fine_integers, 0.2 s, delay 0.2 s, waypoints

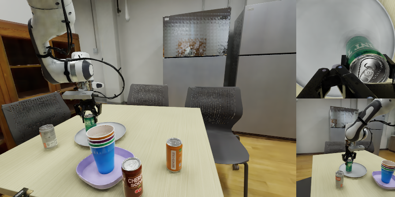R 615 157 84, -1 0 -100, -15 99 0, 59. Camera 1 -317 384, 94 23 -26, 23 -97 -4
61545,15716,8406,2399,-31248,14,5873

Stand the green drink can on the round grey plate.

61515,15715,9321,2394,-31268,29,8645
